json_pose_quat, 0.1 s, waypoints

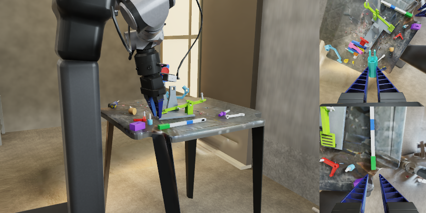R 192 -212 58, 25 3 -97, 16 -99 1, 32. L 290 147 274, 12 -19 -97, -84 -55 0, 21. Camera -218 -1180 325, 39 90 -22, 92 -40 0
{"right": {"position": [0.192, -0.212, 0.058], "rotation": [0.003, -0.989, -0.079, -0.126], "gripper": 0.032}, "left": {"position": [0.290, 0.147, 0.274], "rotation": [0.054, 0.874, -0.473, 0.100], "gripper": 0.021}}

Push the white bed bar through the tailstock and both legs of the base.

{"right": {"position": [0.193, -0.213, 0.059], "rotation": [0.004, -0.989, -0.082, -0.124], "gripper": 0.033}, "left": {"position": [0.302, 0.099, 0.294], "rotation": [0.065, 0.829, -0.546, 0.096], "gripper": 0.000}}
